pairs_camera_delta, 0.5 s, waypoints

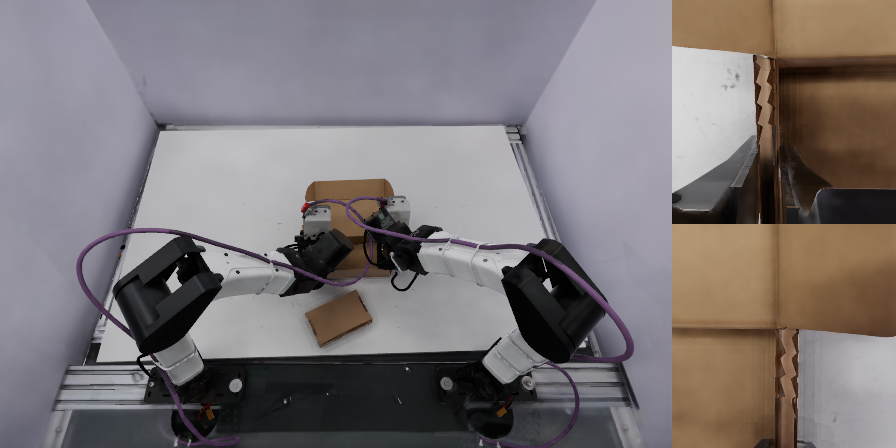R 129 84 908, 1 -5 100, 100 -4 -1, 6. L -49 76 914, -1 -32 95, 100 -2 1, 7. Camera 862, 0 -51 -86

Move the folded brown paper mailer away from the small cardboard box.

R: position x=-1 y=-1 z=+0 rotation rx=+0.4 ry=-0.3 rz=+0.6 grip=-6 | L: position x=-2 y=-3 z=-25 rotation rx=+0.5 ry=-0.1 rz=-0.1 grip=+17
